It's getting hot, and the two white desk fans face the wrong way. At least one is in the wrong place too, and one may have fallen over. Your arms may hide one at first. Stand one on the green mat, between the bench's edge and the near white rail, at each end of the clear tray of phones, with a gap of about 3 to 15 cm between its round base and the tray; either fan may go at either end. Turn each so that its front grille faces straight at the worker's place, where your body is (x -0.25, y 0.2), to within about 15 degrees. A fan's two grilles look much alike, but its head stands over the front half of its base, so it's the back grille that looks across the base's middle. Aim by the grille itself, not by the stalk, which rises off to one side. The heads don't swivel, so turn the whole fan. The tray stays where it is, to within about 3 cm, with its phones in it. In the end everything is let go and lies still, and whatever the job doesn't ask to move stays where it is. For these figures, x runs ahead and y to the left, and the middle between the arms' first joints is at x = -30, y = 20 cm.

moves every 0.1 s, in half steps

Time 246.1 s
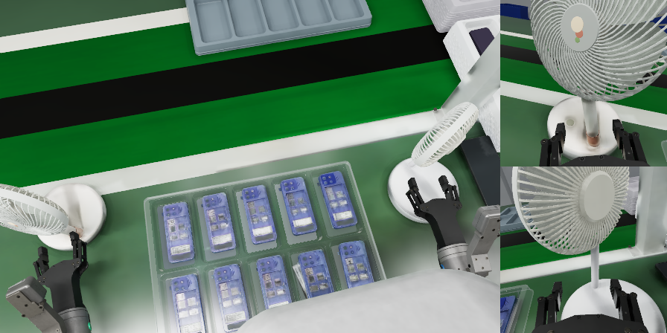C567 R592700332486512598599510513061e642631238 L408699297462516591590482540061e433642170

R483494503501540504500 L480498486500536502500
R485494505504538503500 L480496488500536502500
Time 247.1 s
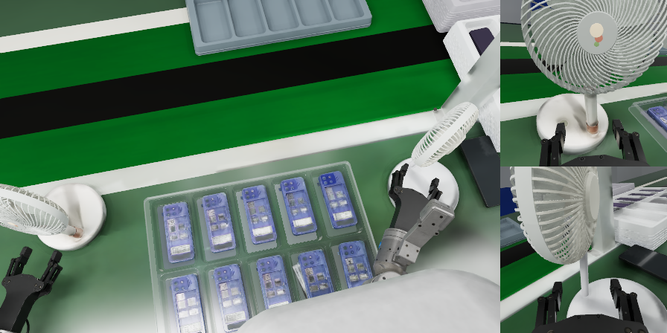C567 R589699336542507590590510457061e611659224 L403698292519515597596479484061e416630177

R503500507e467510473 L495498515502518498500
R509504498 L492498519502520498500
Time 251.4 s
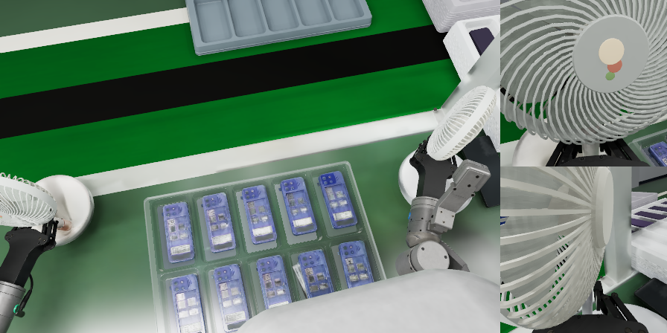C567 R595686348527507596595511472018e619653223 L407684310515514598597479488019e412627181

R496510462498462498490 L513504488500470498490
R496512458498464498490 L515504487500470498490
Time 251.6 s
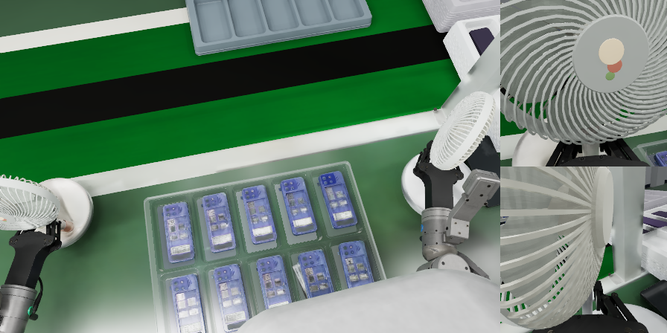C567 R594686345514507599598511486018e627647221 L408684309504514599598479499019e415628177

R497514456498464498490 L513506486500468498490
R495512456498462500490 L515508485500468498490
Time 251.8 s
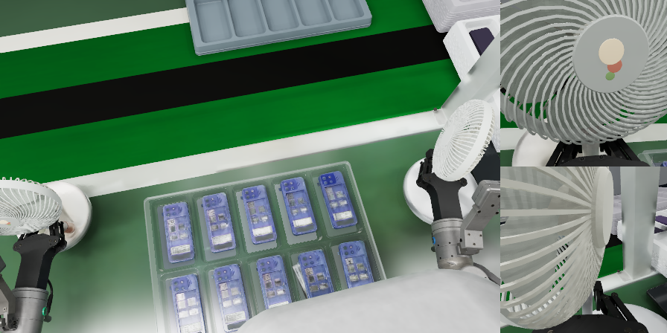C567 R593687341500506600599511500018e633640220 L408685308491514599597480511019e418630175

R497514454498464500490 L515508485500468498490
R501518455498464498490 L515506487500470498490
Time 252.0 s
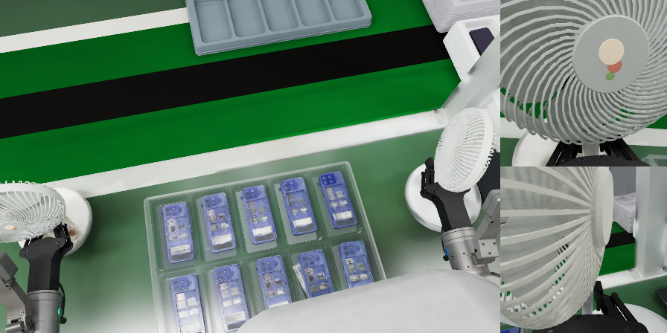C567 R591687337486506599598512514018e638634221 L408686306479514597595480523019e422633173

R501518455498464498490 L515504489500470498490
R503516456498464498490 L517502489500468498490
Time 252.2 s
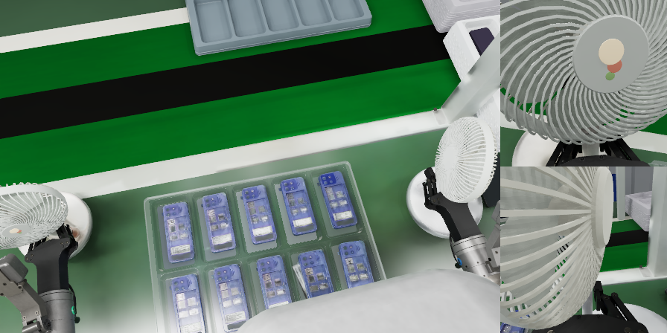C567 R591688332472506596596511527018e641629223 L409686304468514594592480535019e426637172

R501514457498464498490 L517504489500468498490
R503514458496464497490e521462517 L516502491502470498490
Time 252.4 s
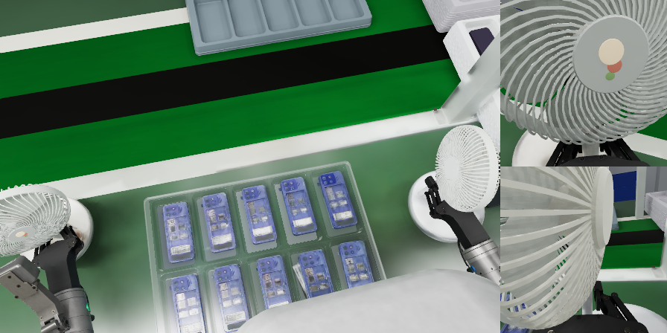C567 R590689328459506591591511540018e644624226 L409687303457514589587480545019e431642172

R501514457496464497490e516470513 L514502491502470498490
R506510460498466498490 L516504491500468498490
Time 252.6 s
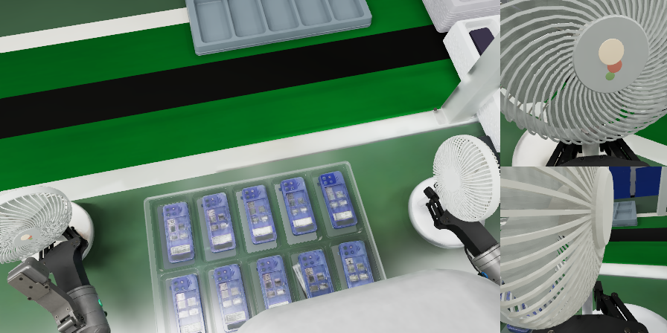C567 R589690325450507586586511550018e645622227 L410687302449514585582479553019e435646172

R505510464500466498490 L516504491500468500490e571554515
R504512462500464498490 L516504491500468498490
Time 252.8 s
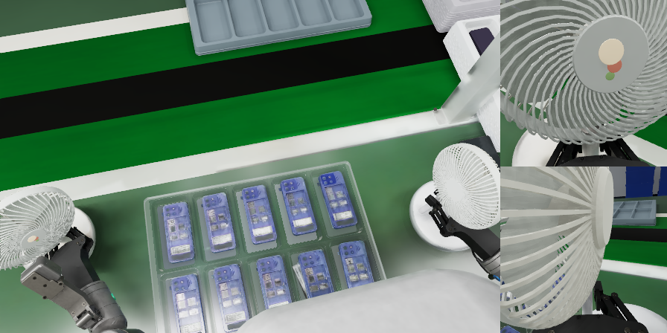C567 R588690319436506576576511564018e647620230 L411688300437514576573480565019e444652174

R505512466498464498490 L514512491500468498490
R506512471498466498490e495514503 L514518491500470500490
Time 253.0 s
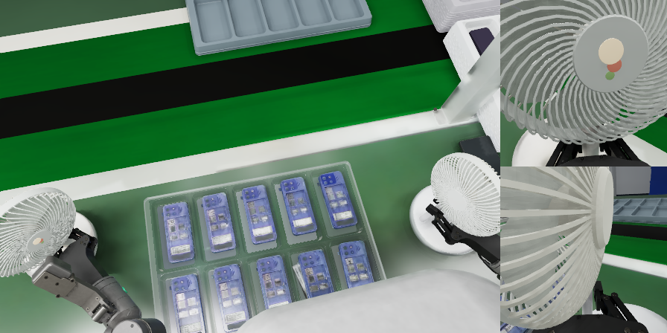C567 R588691315425507566566511574018e647620232 L411689299428514568565479573019e450657177

R507520475500466500490e486536497 L514526493500472500490
R511524486502474500490 L511530494500476500490
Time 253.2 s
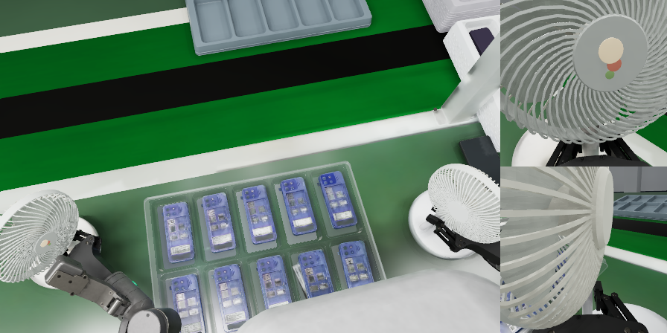C567 R588693312417507555556511582018e646623232 L412692298421514560557479579019e456660180

R509520498502484500490 L511522498500486500490
R506518501 L508516502
